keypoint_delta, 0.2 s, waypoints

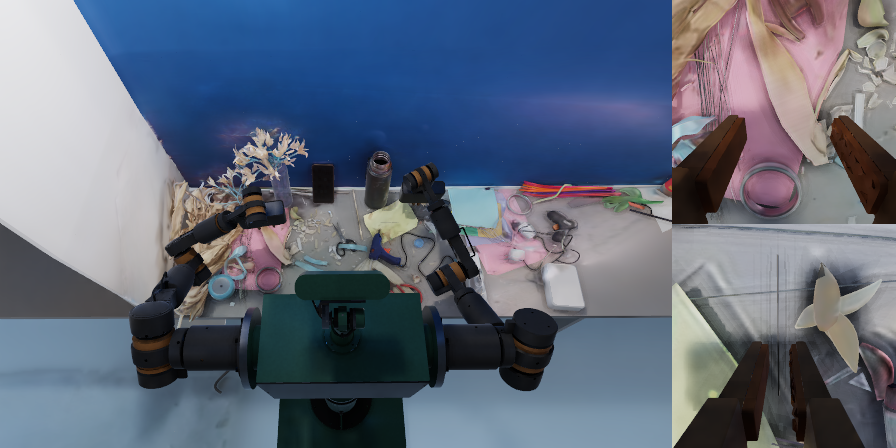R 286 1242 787, 1 98 21, 100 -1 -1, 9. L -237 1130 631, -4 98 20, 99 1 16, 39. Camera 1266, -1 87 49, 100 1 0

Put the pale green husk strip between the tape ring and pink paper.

R502488499495500500504500500 L500500500505500500496500499
